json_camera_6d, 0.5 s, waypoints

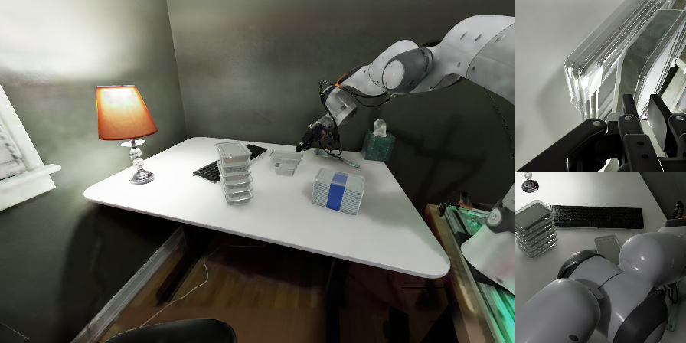R 199 -107 944, -74 63 -24, -15 -50 -85, 17. Camera 414, 0 -89 -45
{"arm": {"position": [0.199, -0.107, 0.944], "rotation": [0.658, 0.593, -0.464, -0.151, -0.500, -0.853], "gripper": 0.017}}

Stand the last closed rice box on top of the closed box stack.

{"arm": {"position": [0.187, -0.098, 0.938], "rotation": [0.657, 0.593, -0.465, -0.151, -0.501, -0.852], "gripper": 0.017}}
